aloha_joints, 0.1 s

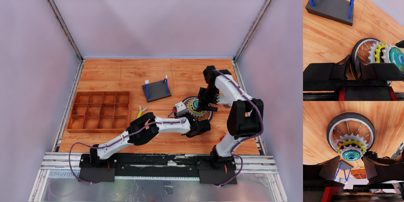R joints 7 97 76 -70 1 110, 301 -238 101, -3 -2 -100, -97 22 3, 82. L joints -74 146 116 -54 -67 -103, 274 -144 27, 90 21 -39, 35 -89 31, 23. Camera -181 8 936, 51 3 -86, 2 -100 -2
[-1.298, 2.544, 2.022, -0.938, -1.175, -1.798, 0.26, 0.120, 1.688, 1.320, -1.228, 0.022, 1.915, 0.93]

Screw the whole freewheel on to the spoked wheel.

[-1.298, 2.544, 2.022, -0.938, -1.175, -1.798, 0.20, 0.114, 1.752, 1.403, -1.239, 0.013, 1.393, 0.94]
